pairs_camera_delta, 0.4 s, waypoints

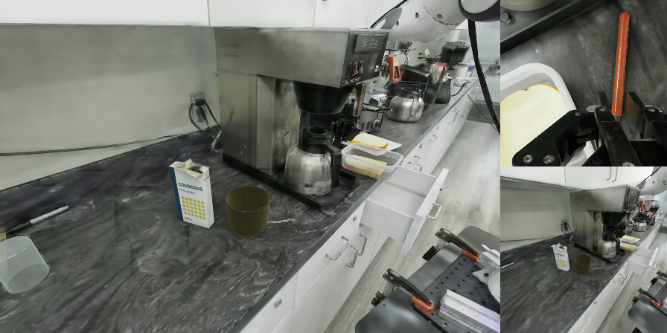R 338 -79 936, -32 93 20, -38 -32 87, 25. Camera 438, -1 -88 -48

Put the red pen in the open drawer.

position x=+0 y=+1 z=+5 rotation rx=+0.1 ry=-0.2 rz=-0.3 grip=-1
